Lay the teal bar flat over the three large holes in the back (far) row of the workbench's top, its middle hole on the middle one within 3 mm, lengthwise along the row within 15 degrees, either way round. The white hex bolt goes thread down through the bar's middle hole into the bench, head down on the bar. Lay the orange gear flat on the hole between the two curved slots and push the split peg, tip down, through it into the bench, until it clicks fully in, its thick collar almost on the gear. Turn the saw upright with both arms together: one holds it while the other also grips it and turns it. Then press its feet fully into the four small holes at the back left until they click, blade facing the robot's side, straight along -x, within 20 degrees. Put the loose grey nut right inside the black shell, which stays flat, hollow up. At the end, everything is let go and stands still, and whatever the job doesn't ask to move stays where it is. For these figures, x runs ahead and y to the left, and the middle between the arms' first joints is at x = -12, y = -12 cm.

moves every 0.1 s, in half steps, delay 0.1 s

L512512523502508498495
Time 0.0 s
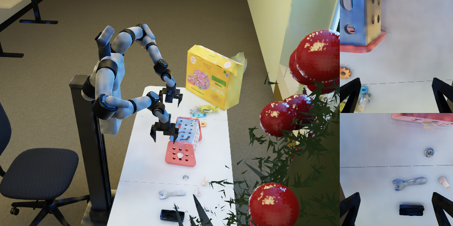C534 R490774596499600501599501490089e433687545 L496776683496600498401496511089e452688745

R495498507 L523524546504516496495
R495500507 L536538579507524493491
R496500502 L536546597509528493494
R496500502 L539550607509530493491e479484506
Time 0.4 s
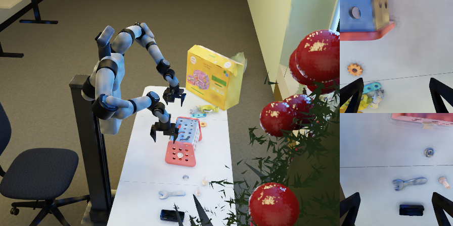C534 R490774596499600501599501490089e433687545 L504780691502600500403502525080e449686746

R496500504 L539552607509530493495e486492503
L547548604509532489492
L552542601507532487495
L542550602507532491491
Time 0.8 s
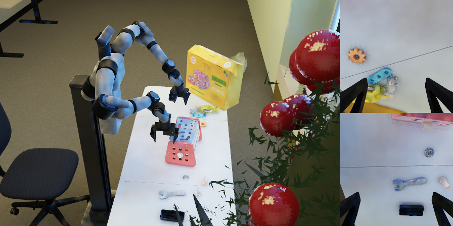C534 R490774596499600501599501490089e433687545 L513790712509599505412506547070e447685747

L540552603509532493494
L542552594507532491491
L542552582505532491495
L530552561504526496500
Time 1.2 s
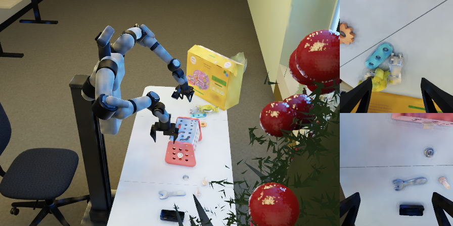C534 R490774596499600501599501490089e433687545 L523798734518598509424508565059e450690747

L522552544502518498500
L513544513498512498500
L506538499498506500500
L497524492
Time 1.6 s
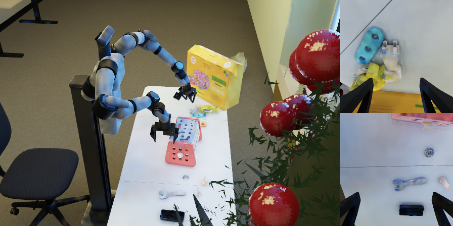C534 R490774596499600501599501490089e433687545 L528807744522597509431509572058e454697746

L499510492
L499502494
L499502494
L497502494
L497502494
L498502496
L498502496
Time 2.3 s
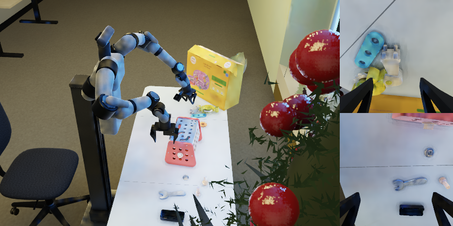C534 R490774596499600501599501490089e433687545 L528808743522597508432509573058e455699745

hold
hold
L504512496500500500494
L512522495500500500494
L513528493502500502500
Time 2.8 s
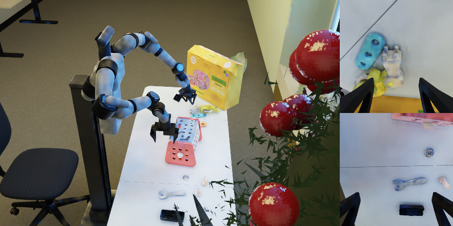C534 R490774596499600501599501490089e433687545 L529810742521597508432509573054e455700745

L512526495
L510524497
L508524501
L506524501
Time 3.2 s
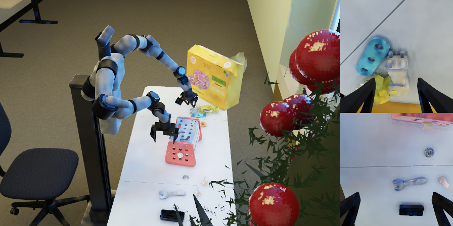C534 R490774596499600501599501490089e433687545 L531815741521597509433508573052e458705743

L506522499
L504514498
L504512502
L504510504
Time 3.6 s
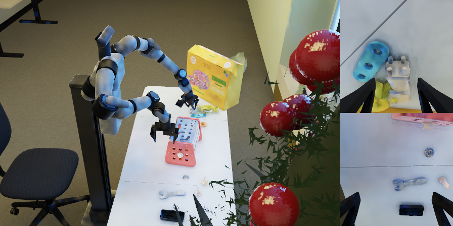C534 R490774596499600501599501490089e433687545 L532818741521597509433508573052e459708741

L504514504
L502514502
L502512502
L502510502
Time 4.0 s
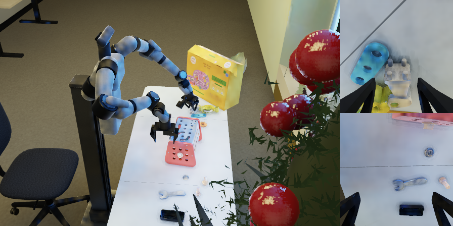C534 R490774596499600501599501490089e433687545 L533821741521597509433508573052e460711740

L504508504
L502510504
L502510502
L502510502
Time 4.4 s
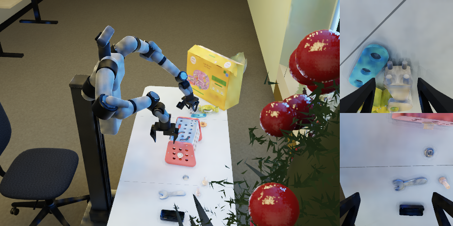C534 R490774596499600501599501490089e433687545 L533823741521597509433508573052e461712740

L502508502
L502508502
L502510504
L502510504
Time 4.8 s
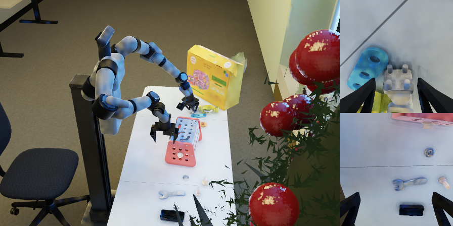C534 R490774596499600501599501490089e433687545 L534824741521597509433508573052e462714739

L502508502
L502504502
L502502504
L500502504500500500460
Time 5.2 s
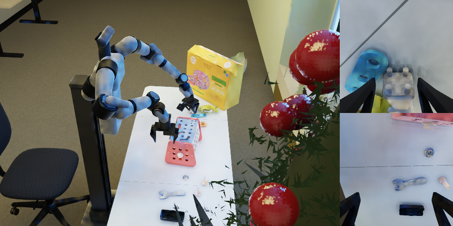C534 R490774596499600501599501490089e433687545 L534826741521597509433508573052e462715738

L498502504500500500460
L500500502500500500461
L500500502500500500465
L500500502500500500465
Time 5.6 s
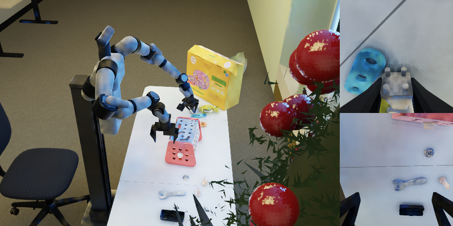C534 R490774596499600501599501490089e433687545 L534826742521597509433508574035e462715738

L500500502500500500465
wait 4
R501494506507502507500 L498486500
R503486514513504513500 L498470498
R505478526522506520500 L493450489498504500490
R501480526527508525500 L493432493498504498490
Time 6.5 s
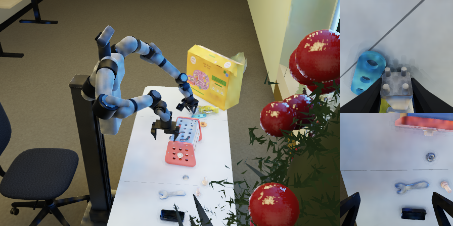C534 R490771598494600507599507488089e433686545 L533824738520598506435509575035e461713739

R501478532531506527493e513488507 L488420477493510495490
R501476532531506527493e515488507 L478418464489514493490
R505468532529508527493 L471418451485518493490
R511464533529508525500 L473418446483520492490
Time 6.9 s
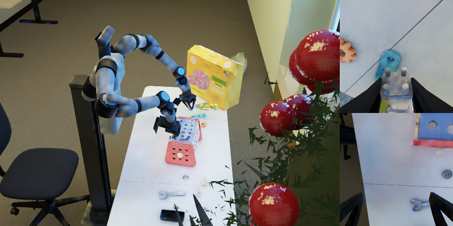C534 R490767604476593528595529486082e435686546 L528811730522597497442516580035e456702744

R505470534531508525500 L472416442481520492490
R501474534531506527500 L466418439481522494490
R501474532531506529495 L466420439481522494490
R503472534531508527495 L468420439483522492490
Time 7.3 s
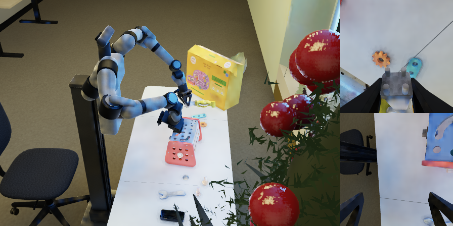C534 R492760610463580548587547489079e439688546 L522796717525595480456529585035e450691747

R503472534531508527494 L466420439483522492490
R503472534533506527500 L464420437483522494490
R505472534533506527500 L466420439483522494490
R503470534531508527500 L468422437483522492490
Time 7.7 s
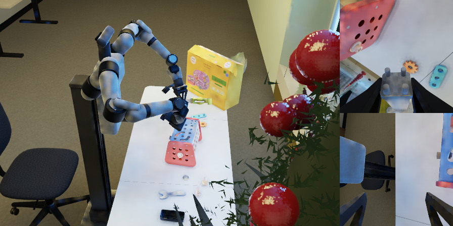C534 R492754616453560565577564496073e442692547 L515781703525590464472542586035e444682748

R503470534531508529495 L465422435481522492490
R505470534531508529495 L463424435481522494490
R505472532531508529494 L463422435483522494490
R503472532531508529500e517520510 L465422433483522494490
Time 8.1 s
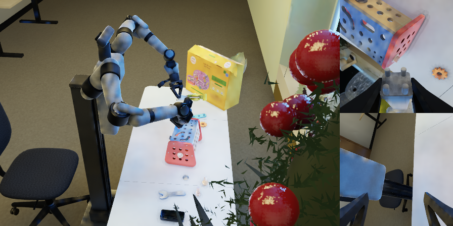C534 R494748623448535578564577508068e446698549 L508766690521583448488555583035e439676748

R505470530531508529500e517518510 L463422433481522492490
R505472530531508527500 L463422433481522492490
R507466533531506525495 L463422433481522494490
R505470532531508527495 L465422431481522494490
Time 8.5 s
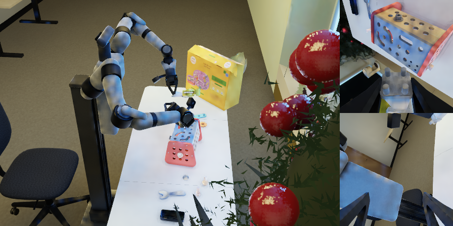C534 R495742629449508585550584522065e449702551 L500752676515575435503565576035e435672747

R505470530531508529495 L467420431481522492490
R507472527531508529500 L465418431481522492490
R509472527529508529495 L465420431481522494490
R507472527529508527500 L465422431481522494490
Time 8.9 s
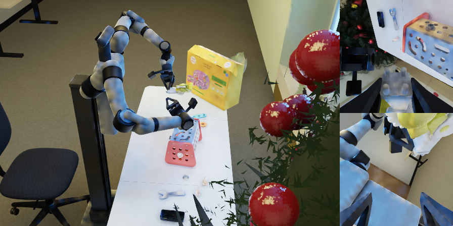C534 R495736635454480587535586538059e450709552 L493737663507566425517573566035e434670747

R506478523524506522500 L470434439483520494490
R506486520520506518500 L473444446485518495490
R505494510509504511500 L485468471492508497490
R502500504 L493484487
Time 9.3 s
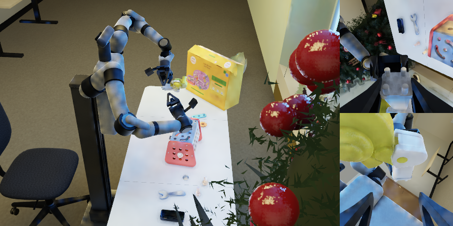C534 R496731639462460583525583551056e451714554 L488727653500558418527579556035e435669746

Re498512500 L498494496
Re498512500 L498496496
L498496496
R496504504 L498496496
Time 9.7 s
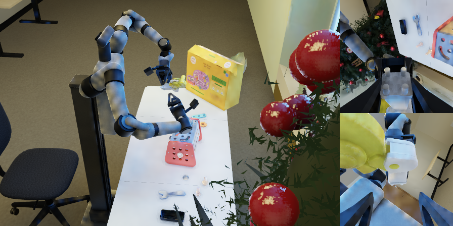C534 R498731638464460584525583550056e450716554 L487726652499557418528579555035e435669746

L500496498
hold
hold
hold
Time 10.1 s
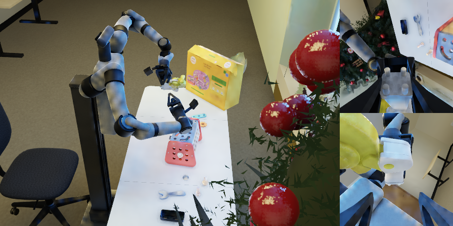C534 R497731639464460584524583550056e450716554 L487725651499557418528579554035e435669746

hold
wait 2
R497490510502500502500
R492484521
R487474529504498504494
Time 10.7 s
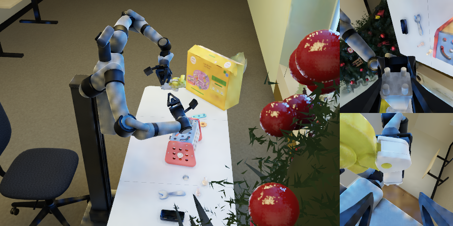C534 R497731640464460584524583550056e450716554 L487725651499557418528579554035e435669746

R485472534503498506494
R485478532
R488484523e498510500
R493488515e496510500
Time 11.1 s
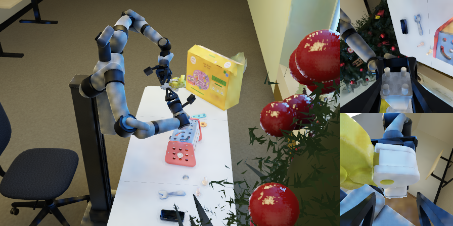C534 R494727646464458584521584551050e451717554 L487725651499557418528579554035e435669746

R495488511
R495494511
R495492511
R497492508
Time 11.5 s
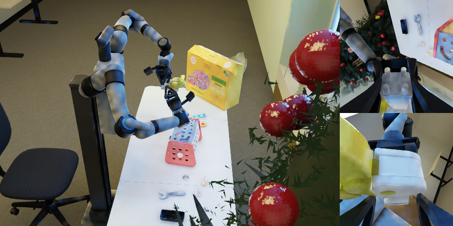C534 R493725648464459584522584551050e451718555 L487725651499557418528579554035e435669746

R497492508
R497494510
R497494506502500500460
R498496502502500500460
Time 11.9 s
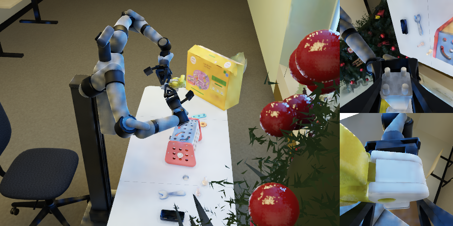C534 R492725650464459584521584551044e451718555 L487725651499557418528579554035e435669746

R502496500502502500463
R502496500502502500468
R502496500502502500468
R500496500502502500468
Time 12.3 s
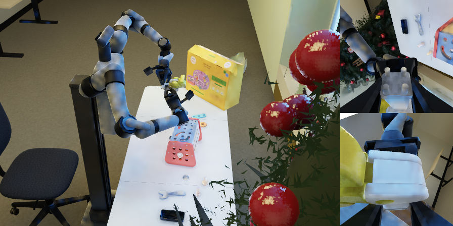C534 R492725650464459584521584551032e451718555 L487725651499557418528579554035e435669746

R500496500
R500496500
hold
hold
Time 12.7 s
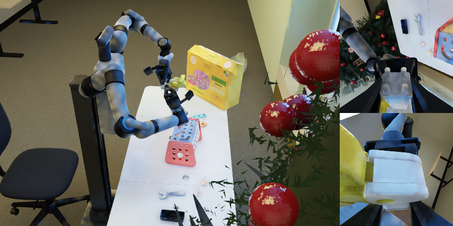C534 R492725650464458584521584551032e450718555 L487725651499557418528579554035e435669746

R505498493499500494490 L508504497497500494490
R511500489497500486490 L511506491495500486490
R516506480491500475490 L522510484491500475490
R522506474489500469490 L528512479491500467490
R525506471489498467490 L532512475488498465490
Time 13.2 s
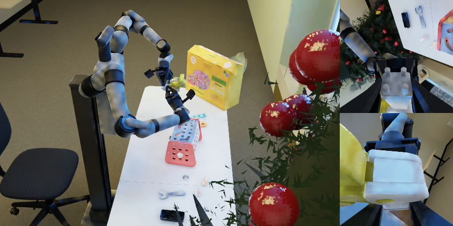C534 R494725648461466585532582548032e451716554 L490726649505553415538577551035e436670746

R523506472489498467490 L532512475489498467490
R523504472489498467490 L532510475489498467490
R523502472489500467490 L532510475488498465490e523514494
R525502469489498467490 L533508473488500465490e527516491
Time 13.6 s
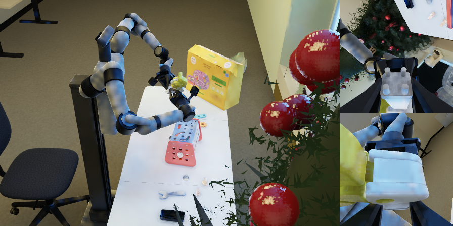C534 R499726643454483587551576541032e452712554 L495728644517543411555570545035e439674747

R527500469488500465490 L536504474490500465490
R529494469488500465490 L537500472490500463490
R525500471489498467490 L533506473489500467490
R525502469489498469490 L533508473491500467490
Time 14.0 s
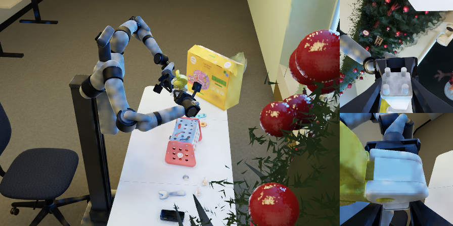C534 R505726638453501588569563536032e452708553 L501728638526530408572557540035e445678746

R525500467487500467490 L535504472491498467490
R525498469487500467490 L535502470489498467490
R525498469487500467490 L537502472489498467490
R527498469487498467490 L537500472491498467490e542536480
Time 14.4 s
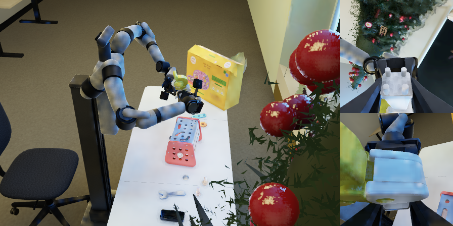C534 R510725633455519587582548532032e452704552 L507729633531516406584542535035e452686744

R527494469487498467490 L539496470490498465490e542538478
R527492467487500467490 L539496470488498465490
R525492467489500469490e491466493 L537494470488498465490
R525494467487500469490e489466493 L537494470489498467490
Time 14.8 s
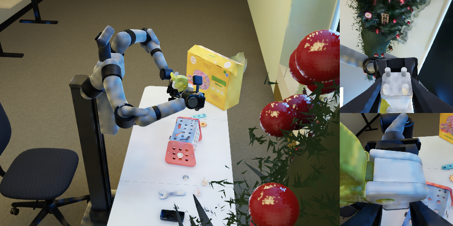C534 R516724628462536585591529529032e451701551 L513728627534501406592523533035e460694740

R527490467487500467490 L539492472491498467490
R523492474489502473490 L532492477491498473490
R516496478492502481490 L526494483494496480490
R507500487495500490490 L517498492497496490490e516496482
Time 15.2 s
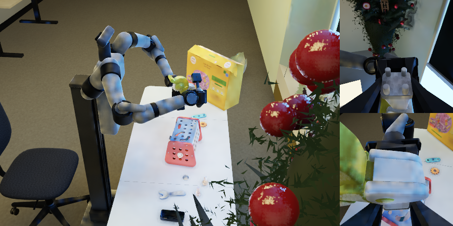C534 R520722623470548582595512528032e449697550 L519726622532488406595506532035e466701736

R503500492 L512500499e511488489
R502502496e498488500 L510500501
R504502496e498488500 L510498501
R502498496 L508502501
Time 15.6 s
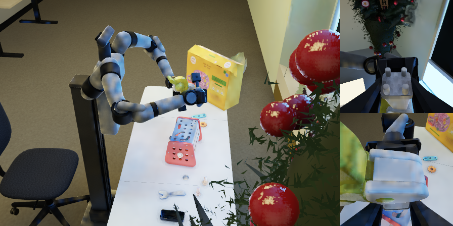C534 R521722622471550582596509528032e449696549 L519726621532486406595503532035e467701734

R504500496 L508502501
R502502496 L508500501
R502502496 L508500501
L508500503
L508500503
L506502503
L506502501
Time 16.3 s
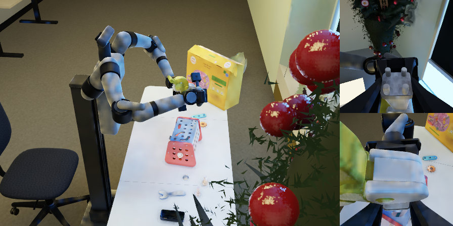C534 R521721622472551581596509528032e449695550 L519726621532485406595503532035e467701734

L504502502
L504502502500500500521
R500500500 L502502502500500500521
L500502502500500500520
L490498497500504500505e502490496
L481502514e494478505
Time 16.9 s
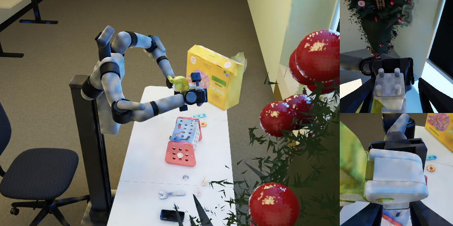C534 R521721622472551581596509528032e449695550 L522726622534486407594504534054e467701734

L475506535
L472516557510506497500
L473526575518508498500
R502518518500506500490e498490502 L478536583532510495500
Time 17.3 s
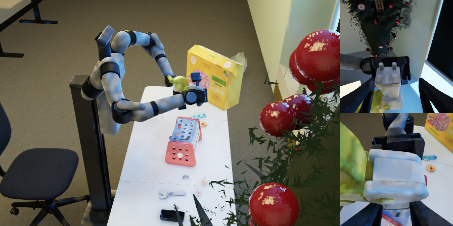C534 R521721622472551581596509528032e449695550 L520729630535489407594503535055e464696736

R506536536498514498490e498492502 L482544580542512494500e465428514
R511556553495522494490 L488552582550514495500e470426503
R514562561495526492490 L496550585552514495500
R513574569496528496490 L498544581550514493500
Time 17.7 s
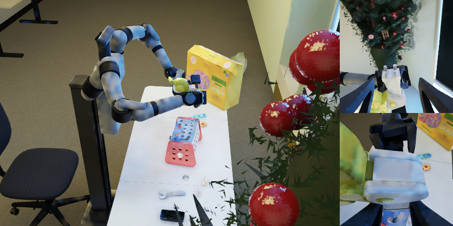C534 R523729629482552583598507517032e449695550 L520739647531516406595491530055e458683738

R513584569496530498490 L490554577552516495500
R513580573496530496490 L500538562550520493500e537394386
R513574573495530494490 L512518539547524489500e536422396
R515574571495530494490 L511526529550524493500
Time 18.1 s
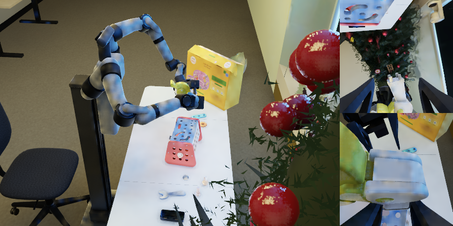C534 R526744642501555583600506495032e451701552 L521752666530547417595479522055e460667726

R511574573495528494490 L500550540550518499500
R511574567496524496490 L492572561553514503500
R508570563498520496490 L496564559550512501500
R511570547500514498490 L494554545542512502500
